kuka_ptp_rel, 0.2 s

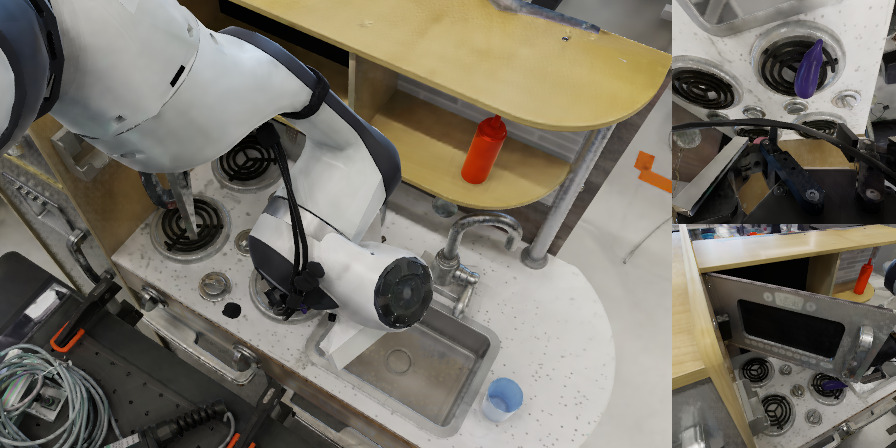R joints 11 45 -24 -119 88 125 -158, 538 -9 116, 21 59 -78, -96 28 -5, 62. Camera 215 -306 897, 44 30 -84, 56 -83 0

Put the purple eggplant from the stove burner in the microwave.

PTP_REL {A1 -0.13, A2 1.16, A3 0.32, A4 1.20, A5 -0.21, A6 -0.13, A7 0.12}
GRIP(61.3)
